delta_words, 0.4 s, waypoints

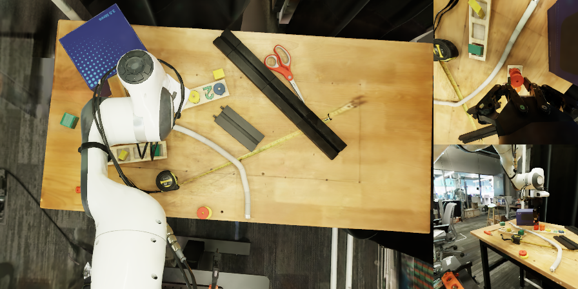R -148 943 185, 0 100 0, -31 0 95, 35. Camera 1023, 0 100 7, 100 0 0

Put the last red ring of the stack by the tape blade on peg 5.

R down 4 away 2 close 35
